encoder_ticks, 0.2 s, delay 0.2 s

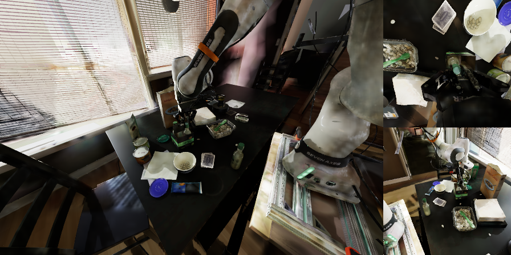R joints 8 21 1 -124 -1 145 37, 558 91 156, 0 0 -100, 43 90 0, 27. Camera 193 497 541, 50 -63 -59, -80 -60 -4
2139,2290,2061,638,2036,3697,2464,27

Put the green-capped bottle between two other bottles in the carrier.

2139,2290,2061,637,2036,3697,2464,40
